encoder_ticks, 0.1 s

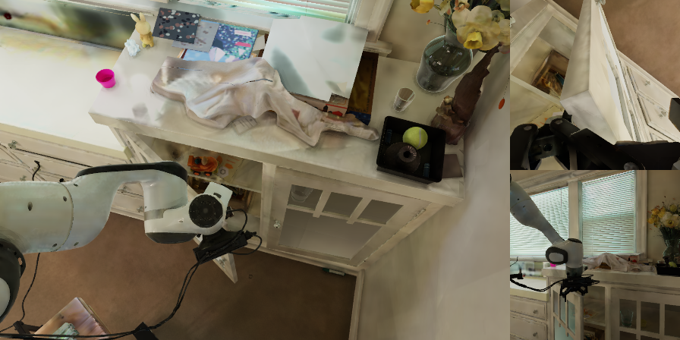R joints 63 33 -48 -128 72 144 -105, 527 160 -128, 10 25 -96, -92 39 1, 88. Camera 385 -172 887, 32 31 -89, 69 -72 0
2767,2427,1507,596,2863,3683,849,88

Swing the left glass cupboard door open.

2873,2370,1469,507,2784,3751,975,88
